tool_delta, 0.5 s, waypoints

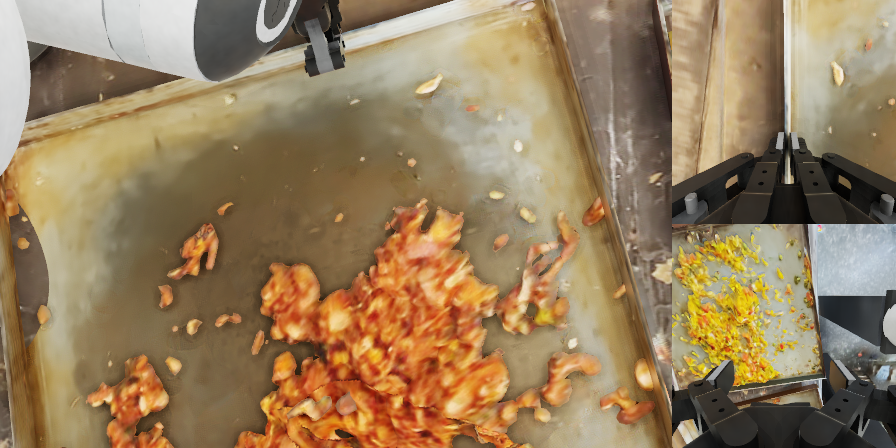R 320 430 36, 0 100 0, -7 0 -100, 85. L -123 713 346, 1 100 1, 23 1 -97, 4. Camera 754, -15 95 27, 99 16 0

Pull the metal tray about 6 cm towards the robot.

L488535502499499498496
